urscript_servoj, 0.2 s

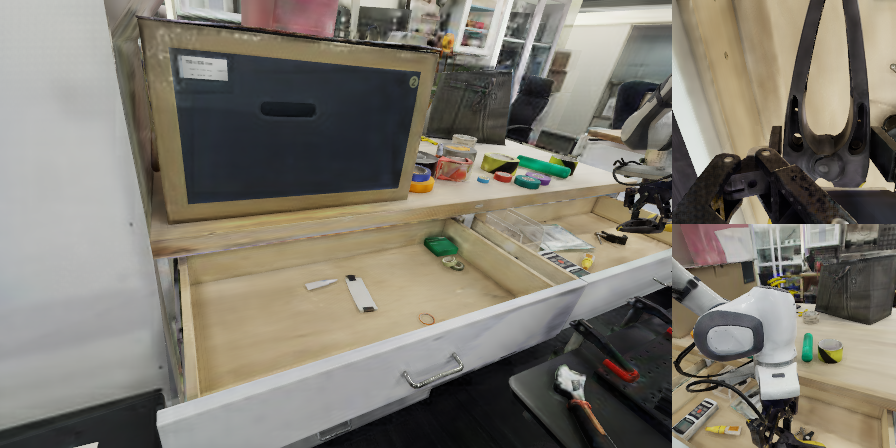R joints -30 41 -23 -101 6 134 47, 378 -507 -44, -21 -3 -98, 96 -20 -20, 61. Camera 33 705 311, 78 -42 -47, -43 -90 10
servoj([-0.5172, 0.7159, -0.4013, -1.7645, 0.1040, 2.3369, 0.8256])
rq_move(72)

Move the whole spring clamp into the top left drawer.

servoj([-0.5165, 0.7134, -0.3992, -1.7695, 0.1061, 2.3402, 0.8260])
rq_move(194)
